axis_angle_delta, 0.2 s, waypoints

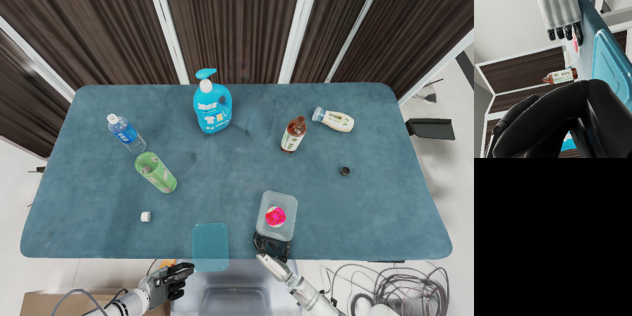R 320 -158 14, 80 -22 -56, 24 97 -4, 75, tips -35 82 134, -46 144 143, -53 91 109, -55 90 77, -78 87 74. L 224 90 84, 54 -84 2, 21 11 -97, 29, tips 9 96 119, 29 122 143, 25 93 80, 41 90 71, 60 84 65. Camera 257 -35 766, 40 -1 -91, -3 -100 0

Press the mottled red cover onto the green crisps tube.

right position: 0.0 0.0 0.0; gripper: 5.2; thumb: 0.0 -0.1 0.0
left position: 2.4 -3.2 0.5; rotation: 0.38 -0.60 -0.70 17.8; gripper: 4.1; thumb: 0.1 -0.1 0.2; index: 0.0 0.2 0.1
